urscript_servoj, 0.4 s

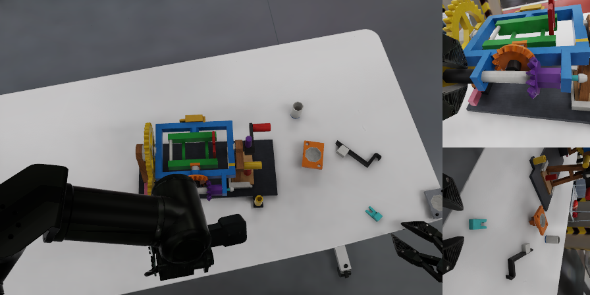R joints 48 -48 -19 -81 -39 -24 44, 276 -477 38, 73 47 -49, 54 -84 0, 36. L joints -102 9 -118 -110 119 69 71, 432 47 152, 68 12 -72, -73 9 -68, 19. Camera 149 -28 1099, 36 -7 -93, -18 -98 0
servoj([0.8303, -0.8429, -0.3298, -1.4051, -0.6882, -0.4108, 0.7766]) # right
rq_move(160) # right
servoj([-1.7783, 0.1490, -2.0560, -1.9187, 2.0686, 1.2008, 1.2397]) # left
rq_move(204) # left

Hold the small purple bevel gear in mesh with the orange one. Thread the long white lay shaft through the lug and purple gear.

servoj([-1.7784, 0.1482, -2.0565, -1.9168, 2.0738, 1.1974, 1.2433]) # left
rq_move(235) # left
